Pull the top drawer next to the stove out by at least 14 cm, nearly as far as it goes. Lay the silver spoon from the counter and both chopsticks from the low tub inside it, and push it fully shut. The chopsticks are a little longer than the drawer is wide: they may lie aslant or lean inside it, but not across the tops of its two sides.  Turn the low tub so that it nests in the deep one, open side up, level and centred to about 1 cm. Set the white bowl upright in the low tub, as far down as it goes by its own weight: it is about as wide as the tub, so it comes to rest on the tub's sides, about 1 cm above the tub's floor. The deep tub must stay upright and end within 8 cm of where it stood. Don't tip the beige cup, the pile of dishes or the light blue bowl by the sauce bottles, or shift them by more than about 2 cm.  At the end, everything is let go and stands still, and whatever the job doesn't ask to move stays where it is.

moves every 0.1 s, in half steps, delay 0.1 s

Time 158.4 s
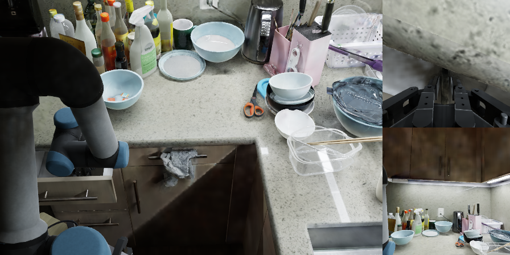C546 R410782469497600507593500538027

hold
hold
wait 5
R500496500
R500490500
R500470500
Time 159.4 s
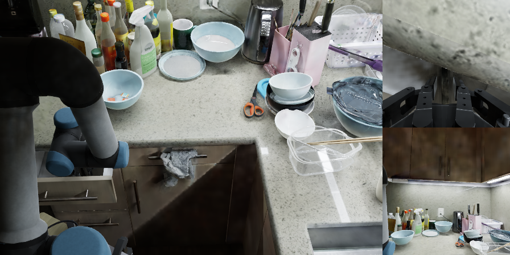C546 R410782469497600507593500537027

R502454500
R504426500
R506410497
R510382497
R514368497
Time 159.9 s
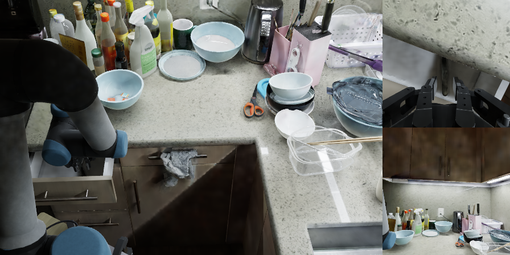C546 R411766468497600507593500537027

R532360497500496500518
R546364496500494498518
R570374493498490496517
R582382492497488494500
R606390490493484495500
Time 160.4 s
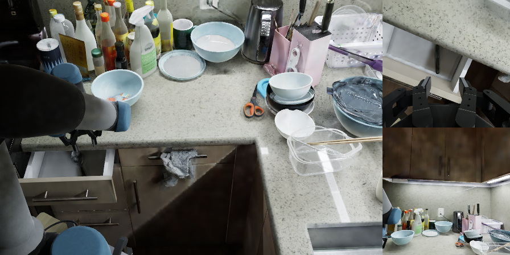C546 R423738466499600504591499542045

R620394491493482493500
R632398490491482493500
R631402488493482491500
R633410488493482493500
R633418488493482493500
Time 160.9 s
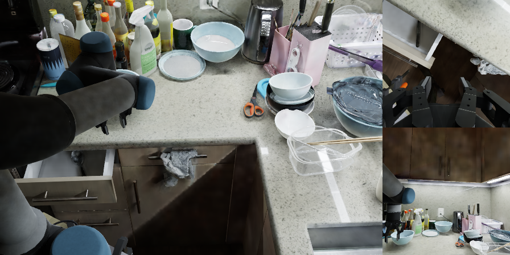C546 R454714463505600497583497556045

R642430491493482493500
R648438490493484493500
R654454490495486492500
R654464490493486495500
R658476491493486495500
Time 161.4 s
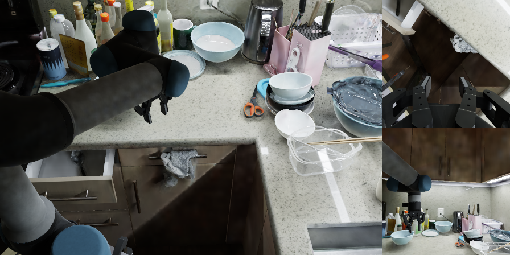C546 R484704461510599493576497564045

R662478493493486495500
R662482491495488494500
R660480491495488494500
R658482491495488494500
R658482493493488495500
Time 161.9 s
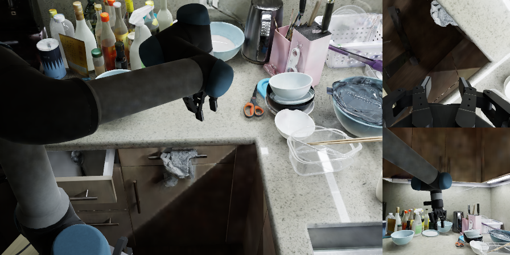C546 R523699459515598490568497573045

R660482493493488495500
R664480493493488495500
R662482491495488494500
R660482491495488494500
R658482491495488494500
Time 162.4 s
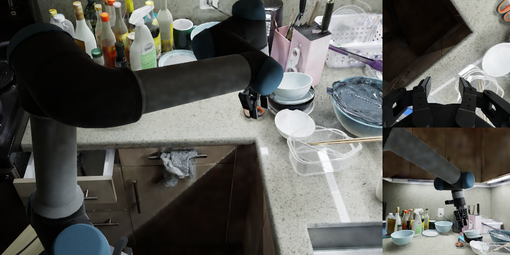C546 R556696457520597487562498578045

R658482491493488495500
R660482491493488495500
R662482491493488495500
R652484492495488494500
R638486491496490496500
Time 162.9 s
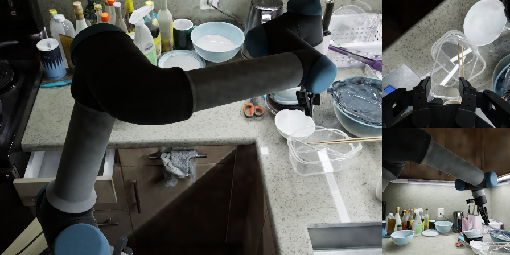C546 R592692456525596485554499584045

R612488494496492496500
R596490495496494496500
R562494496498496498500
R542496496498496500500
R516498499
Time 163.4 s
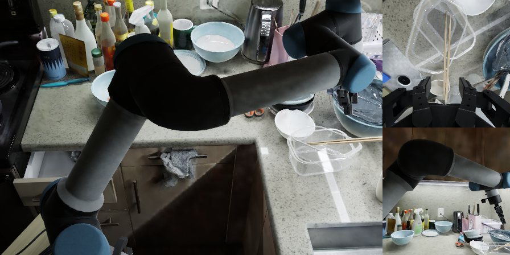C546 R611690454528595484550500587045

R508500499
hold
hold
R506506495502500498495
R513512491504498498495
R528528479509494493495
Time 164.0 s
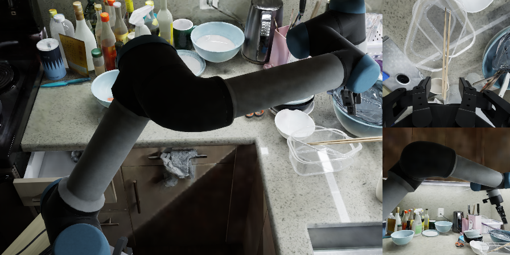C546 R614691453529595485549499587040

R539536470515490493500
R553550461519488488500
R558552458521488488500
R553552465517490488500
R544550472515490493500
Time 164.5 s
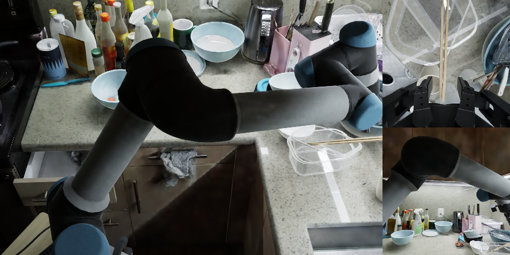C546 R625703446537593501541483590040

R531546487508494497500
R522542494
R512530501
R508520499
R504510500
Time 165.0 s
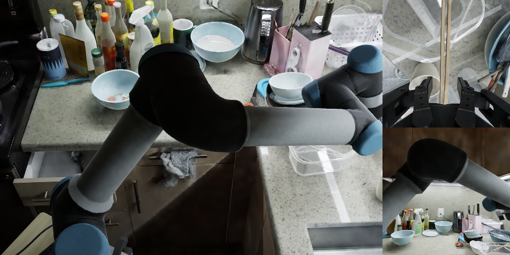C546 R629710444538592504539480590040

R502504500
hold
hold
R500500500500500500460
R500500500500500500460
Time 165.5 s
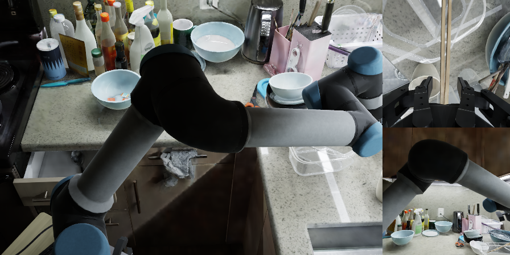C546 R629710444538592504539480590031

R500500500500500500461
R500500500500500500477
R500500500500500500489
R500500500500500500489
R500500500500500500489
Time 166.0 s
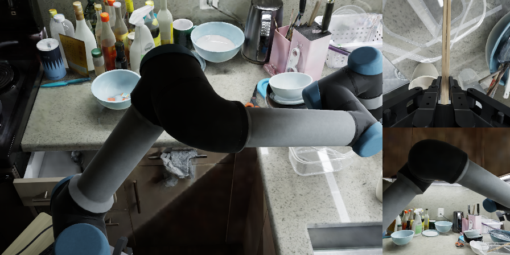C546 R629710444538592504539480590011

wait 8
R498494500
R498486500
R496466502
R496446504
R490422505
R485408507
R463402510
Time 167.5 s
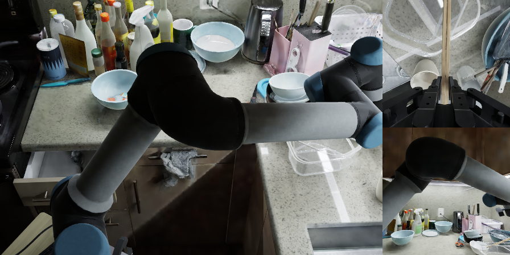C546 R628700445537593504539481590011

R447406511
R417426512500496498490
R401444513498496500490
R369470514496494502490
R353482516496494502490
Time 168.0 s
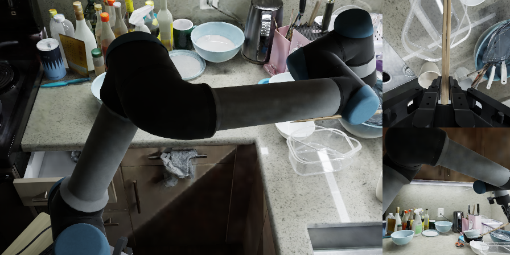C546 R610686447536593504537482591011

R339494517496494502490
R339496517498494500490
R337498515496494502490
R333500516496494502490
R335500515496494502490
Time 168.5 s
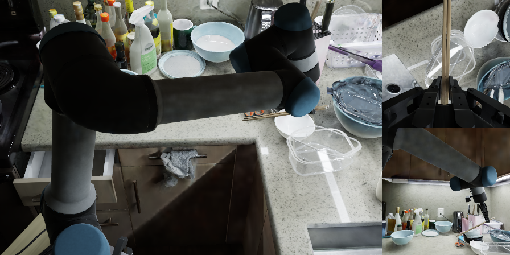C546 R574687450534594503533486593011

R337500515498494502490
R339504513496494502490
R335508513496494502490
R336518511496492502490
R340520509496492502490
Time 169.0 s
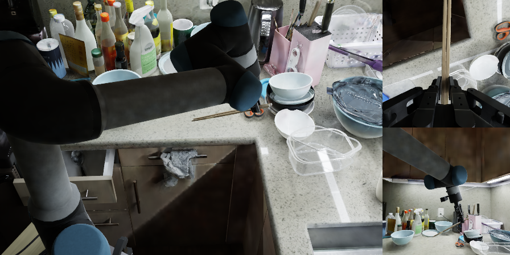C546 R538689454532595502529489595011

R340530509496492502490
R338534507494492503490
R338540505496492502490
R344538505494492503490
R342540505496492504490
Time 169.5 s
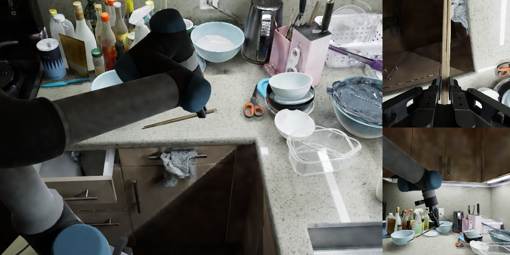C546 R502698456529596500523493597011

R340540505494492505490
R340542503496492504490
R344540503496492502490
R344542505496492502490
R344544505494492503490
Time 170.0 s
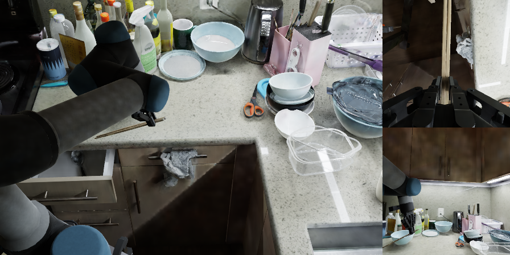C546 R464708457526597498517497599011

R352548506494492503490
R362552505496494502490
R374560510
R381566511498496502490
R401566513
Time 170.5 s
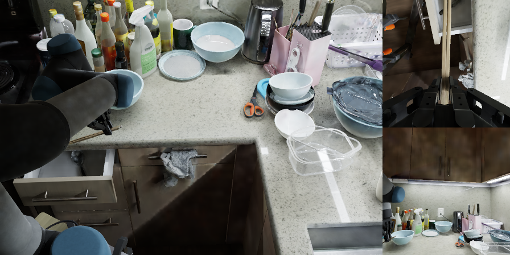C546 R437719460524597497513499599011

R415562512
R437554510
R445546509
R464530505
R474520502
